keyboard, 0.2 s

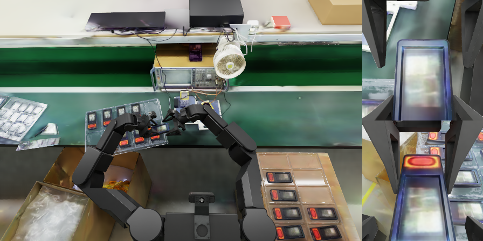R -103 964 613, -85 48 -21, -24 0 97, 84. L -153 964 603, 70 70 16, 24 -2 -97, 53. Camera 1860, -2 83 56, 100 3 0

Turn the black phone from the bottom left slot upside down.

L> d1 x12
